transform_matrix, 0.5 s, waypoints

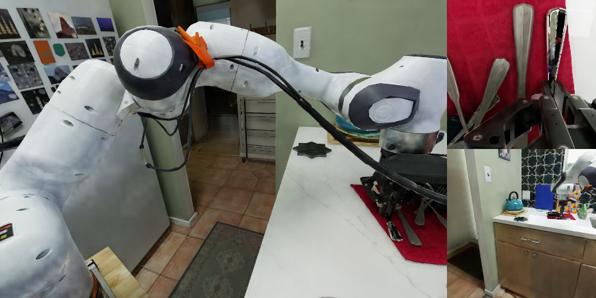R 586 -420 16, 0 0 -100, -40 92 0, 12. Camera 39 -438 410, 64 64 -42, 67 -74 -10
matrix: -0.915 -0.403 -0.004 0.586 -0.403 0.915 -0.001 -0.420 0.004 0.001 -1.000 0.016; gripper: 0.012

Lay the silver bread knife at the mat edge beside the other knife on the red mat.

matrix: -0.913 -0.408 -0.005 0.585 -0.408 0.913 0.000 -0.419 0.005 0.002 -1.000 0.019; gripper: 0.023
